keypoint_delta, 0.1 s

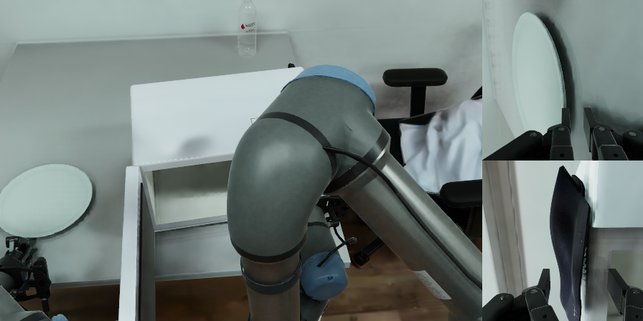R 81 692 680, -18 0 98, 0 100 0, 57. L -492 936 599, -6 51 86, 4 86 -51, 15. Camera 961, 0 73 69, 100 0 0

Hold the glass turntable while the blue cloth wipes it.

R499499513500504501499495501 L500500500500496502500504498
